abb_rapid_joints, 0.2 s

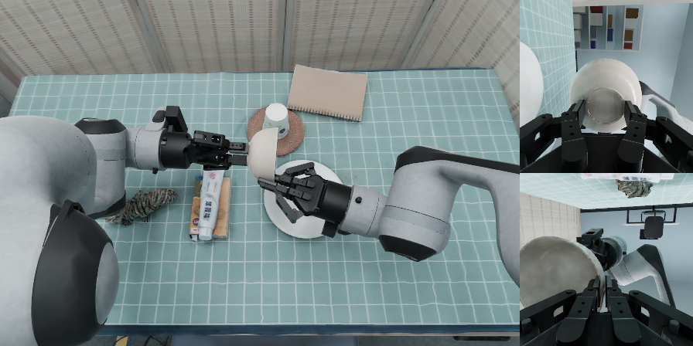R joints -45 26 49 -140 98 113 -27, 487 8 206, 26 96 0, -96 26 1, 5. L joints -12 33 22 -118 -90 77 15, 541 67 206, 0 -100 0, 0 0 100, 46. Camera 223 -6 860, 39 5 -92, 7 -100 -2
T_ROB_R: MoveAbsJ [-45.5,26.1,48.9,-140.3,98.4,113.4,-27.1], vmax, fine, tool0;
T_ROB_R: g_MoveTo 5.1;
T_ROB_L: MoveAbsJ [-11.6,32.7,21.8,-118.1,-90.0,76.6,14.6], vmax, fine, tool0;
T_ROB_L: g_MoveTo 46.5;

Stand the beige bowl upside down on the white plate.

T_ROB_R: g_MoveTo 3.8;
T_ROB_L: g_MoveTo 29.9;
